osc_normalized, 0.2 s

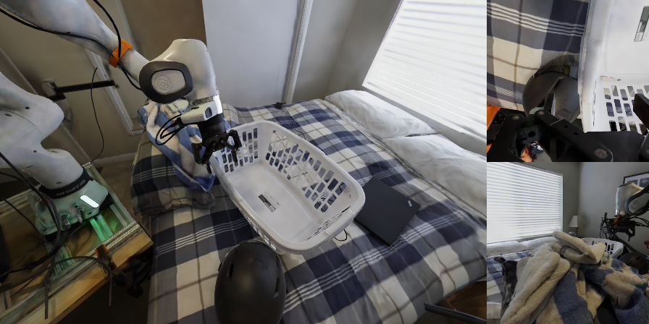R 356 -418 322, -9 -35 -93, 96 -27 1, 88. Camera 94 -728 732, 55 47 -69, 66 -75 1

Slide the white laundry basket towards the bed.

[0.003, 0.000, -0.020, 0.000, 0.000, 0.000, -0.96]
